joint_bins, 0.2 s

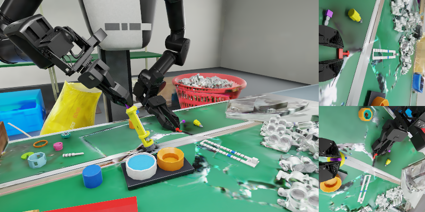R joints 14 -39 15 -128 27 -4 70, 264 -66 160, 6 67 -74, 83 37 41, 6. L joints 22 23 -56 -91 23 -25 68, 220 134 10, 81 28 -52, 33 -94 1, 21. Camera 835 -222 366, -85 39 -34, 42 91 -2

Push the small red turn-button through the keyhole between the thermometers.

128 128 127 129 127 126 128 0 128 128 128 128 128 128 128 17
